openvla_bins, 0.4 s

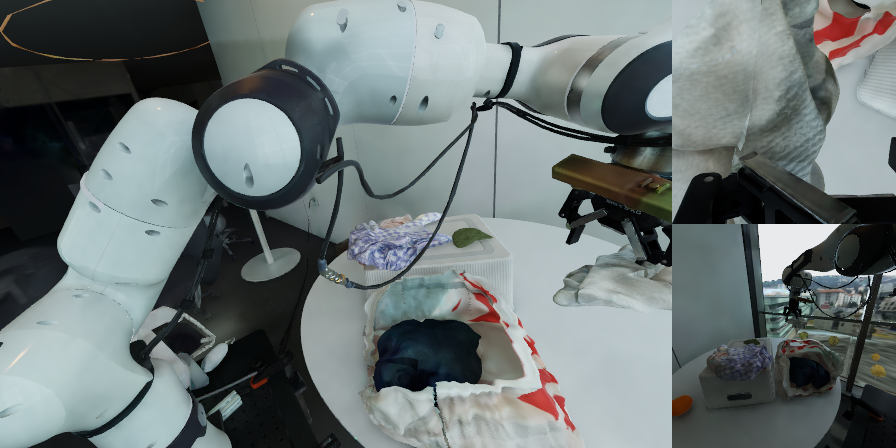R 436 57 454, 10 83 54, -33 -49 81, 88. Camera 564, -20 -90 -39

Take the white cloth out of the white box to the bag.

139 160 117 132 133 132 254
